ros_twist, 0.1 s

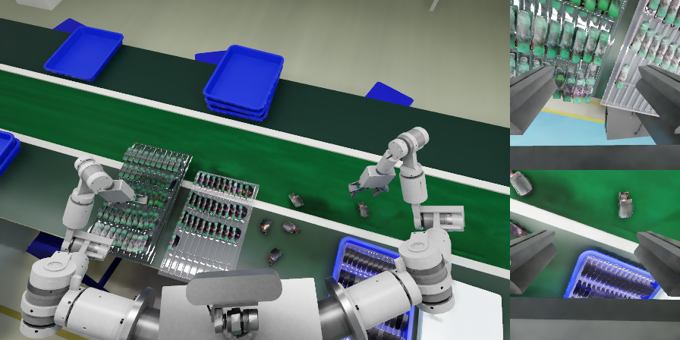R 401 -486 284, 2 -1 -100, -2 -100 1, 74. L 404 432 253, -2 -9 -100, 0 -100 9, 74. Camera -84 -30 1399, 49 -2 -87, -5 -100 0

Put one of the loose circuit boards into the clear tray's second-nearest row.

right_twist: {linear: {x: 0.000, y: 0.000, z: 0.000}, angular: {x: 0.00, y: 0.00, z: 0.00}}
right_gripper: {position: 0.074}
left_twist: {linear: {x: 0.026, y: -0.374, z: -0.142}, angular: {x: -0.67, y: -0.02, z: -0.02}}
left_gripper: {position: 0.074}
